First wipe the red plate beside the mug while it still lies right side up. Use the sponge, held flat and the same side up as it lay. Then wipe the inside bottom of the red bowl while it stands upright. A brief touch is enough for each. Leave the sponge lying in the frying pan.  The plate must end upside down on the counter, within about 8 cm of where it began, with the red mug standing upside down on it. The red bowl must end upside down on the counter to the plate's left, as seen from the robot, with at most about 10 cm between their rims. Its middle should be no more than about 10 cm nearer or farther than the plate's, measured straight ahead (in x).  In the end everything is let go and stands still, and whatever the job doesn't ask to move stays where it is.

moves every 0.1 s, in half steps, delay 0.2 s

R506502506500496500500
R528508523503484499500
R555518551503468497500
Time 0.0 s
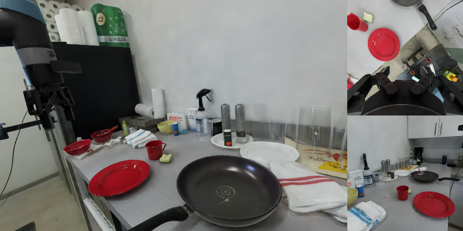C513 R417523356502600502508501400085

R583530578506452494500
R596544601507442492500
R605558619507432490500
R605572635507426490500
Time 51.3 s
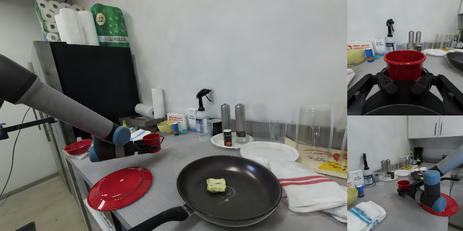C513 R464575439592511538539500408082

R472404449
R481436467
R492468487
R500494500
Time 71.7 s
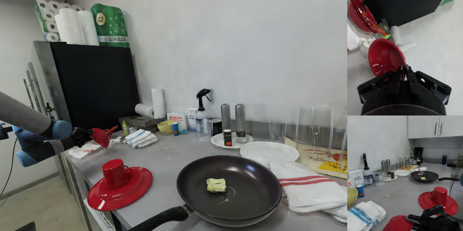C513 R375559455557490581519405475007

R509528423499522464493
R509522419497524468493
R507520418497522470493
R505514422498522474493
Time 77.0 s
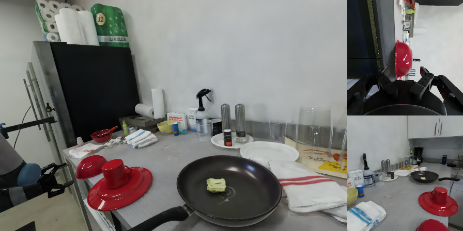C513 R363591413573500568500400501085

R513466512
R523482522
R523490522
R523496522
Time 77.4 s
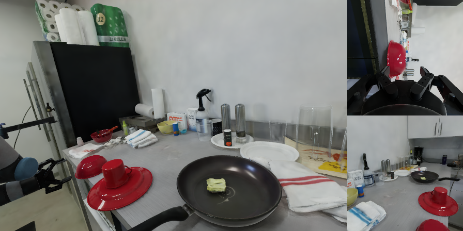C513 R365585415573500568500400501085

R523496522
R524498524
R524498524
R524500522
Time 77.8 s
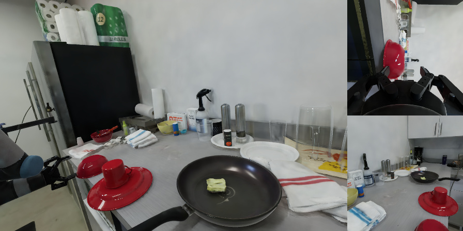C513 R369585418573500568500400500085

R524500522
R524500522
R524500522
R516500515
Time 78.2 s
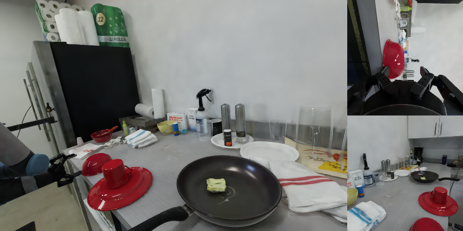C513 R373585422573500568500400500085

R510500509
R485474487
R468450469
R455416457
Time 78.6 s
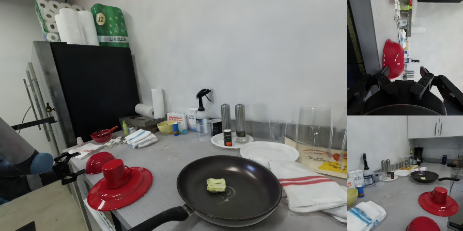C513 R375584423573500568500400500085

R456402459
R457390462
R457386462
R474426475
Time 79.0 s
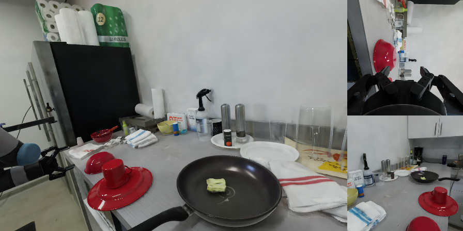C513 R367568416573500568500400501085

R488464490
hold
hold
hold
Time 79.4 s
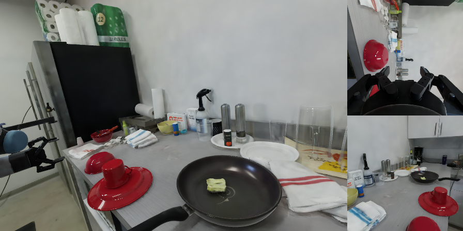C513 R363559413573500568500400500085

hold
hold
hold
hold
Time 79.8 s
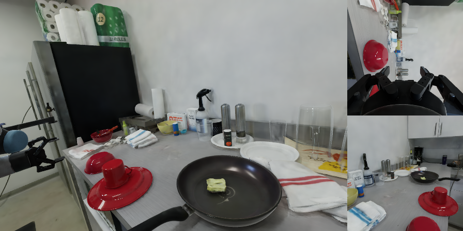C513 R363559413573500568500400500085

hold
hold
hold
hold
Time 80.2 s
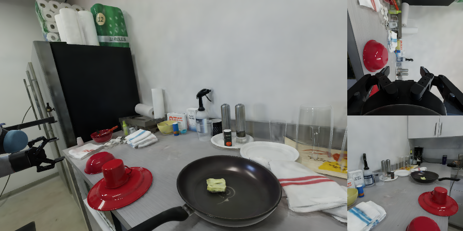C513 R363559413573500568500400500085

hold
hold
hold
hold
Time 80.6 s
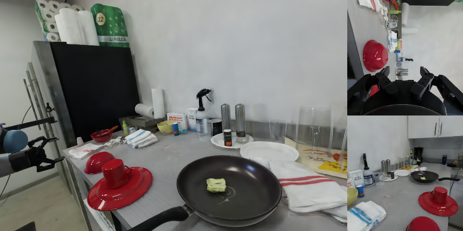C513 R363559413573500568500400500085

done
